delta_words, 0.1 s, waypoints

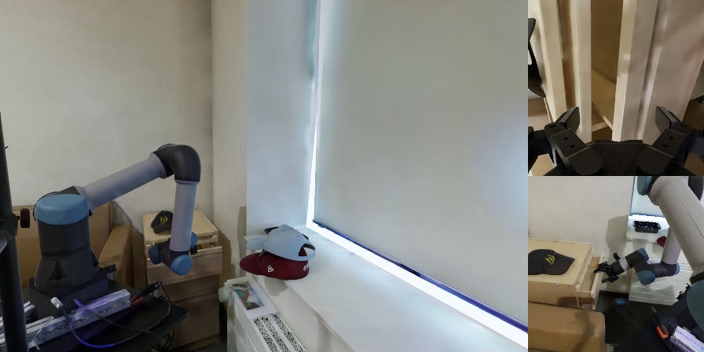R -467 582 1284, -52 54 66, 31 84 -44, 85. Camera 530, 0 13 99, 100 -2 0

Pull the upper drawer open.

R right 6 down 9 away 7 tipnear 9 cw 3 tipright 6 open 1
